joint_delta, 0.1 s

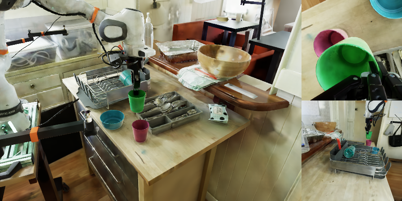R joints -10 15 -12 -106 -4 121 -10, 571 -253 201, -4 -12 -99, 17 98 -12, 3. Camera 314 -1074 684, 32 79 -52, 93 -37 1

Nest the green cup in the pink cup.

R499512500505506515501497
